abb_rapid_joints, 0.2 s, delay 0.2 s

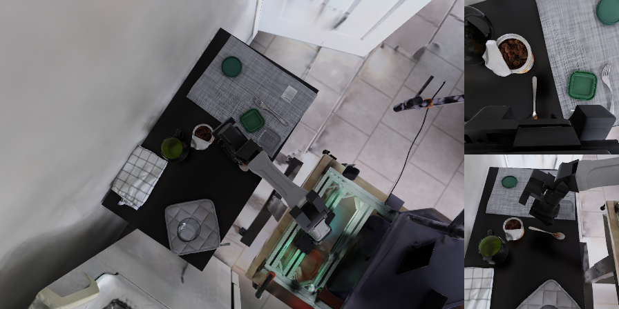R joints -11 121 99 -49 1 3, 432 -82 77, 30 -7 -95, -24 -97 0, 41. Camera 414 -2 1190, 3 -5 -100, -82 -58 0
MoveAbsJ [-10.7,121.4,98.5,-49.1,0.9,3.3], vmax, fine, tool0;
g_MoveTo 40.8;

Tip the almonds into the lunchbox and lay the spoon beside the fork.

MoveAbsJ [-6.8,125.4,98.7,-45.1,2.1,8.0], vmax, fine, tool0;
g_MoveTo 40.7;
